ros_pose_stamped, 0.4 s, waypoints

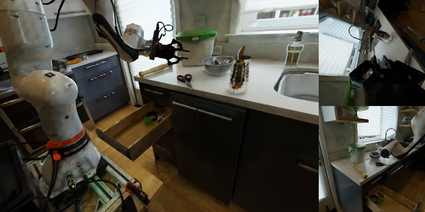R 626 -102 164, 47 -85 -24, -43 2 -90, 32. Camera -81 -571 368, 60 62 -50, 66 -74 -13
pose: {position: {x: 0.6257, y: -0.1025, z: 0.1640}, orientation: {x: -0.335, y: 0.713, z: -0.615, w: 0.040}}
gripper: {position: 0.0322}

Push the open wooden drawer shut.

pose: {position: {x: 0.5935, y: -0.0509, z: 0.1540}, orientation: {x: -0.312, y: 0.735, z: -0.600, w: 0.046}}
gripper: {position: 0.0260}
